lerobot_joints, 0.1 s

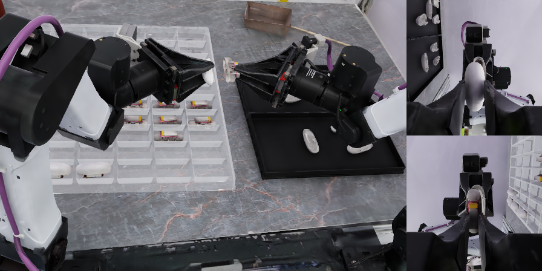R joints 25 93 28 64 -32 90, 303 -33 184, 55 84 -2, -3 -1 -100, 13. L joints -25 94 27 66 31 -90, 307 36 179, 57 -82 -2, 3 -1 100, 22. Camera -266 190 713, 61 -20 -77, -12 -98 16
{"right_j1.pos": 24.6, "right_j2.pos": 93.3, "right_j3.pos": 27.6, "right_j4.pos": 63.8, "right_j5.pos": -32.0, "right_j6.pos": 89.6, "right_grip.pos": 14, "left_j1.pos": -24.5, "left_j2.pos": 94.3, "left_j3.pos": 27.0, "left_j4.pos": 65.6, "left_j5.pos": 30.9, "left_j6.pos": -89.6, "left_grip.pos": 26}

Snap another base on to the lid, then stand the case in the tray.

{"right_j1.pos": 24.4, "right_j2.pos": 91.6, "right_j3.pos": 28.2, "right_j4.pos": 61.8, "right_j5.pos": -32.1, "right_j6.pos": 89.5, "right_grip.pos": 0, "left_j1.pos": -24.4, "left_j2.pos": 91.8, "left_j3.pos": 27.6, "left_j4.pos": 62.6, "left_j5.pos": 30.2, "left_j6.pos": -89.5, "left_grip.pos": 0}
